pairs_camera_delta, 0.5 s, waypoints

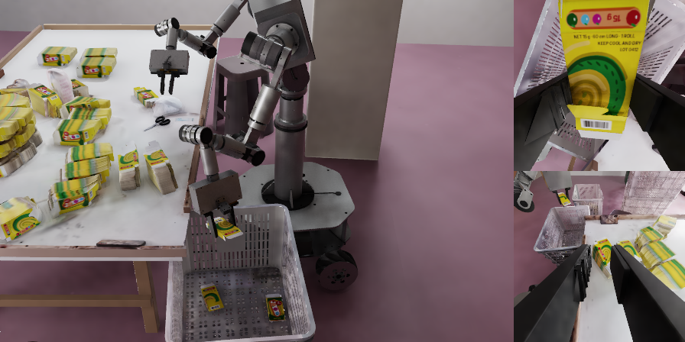R -339 -304 1990, -4 94 -35, -100 -3 4, 22. L -101 172 1592, 16 92 36, -83 32 -46, 54. Base. Camera 1178, 0 -83 -56

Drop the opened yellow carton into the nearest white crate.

R: position x=+0 y=+0 z=+0 rotation rx=+0.0 ry=+0.0 rz=+0.0 grip=-1 | L: position x=-12 y=+110 z=+39 rotation rx=+6.5 ry=+17.6 rz=+11.4 grip=-2 | base forward=+0 left=+0 turn_left=+0.0
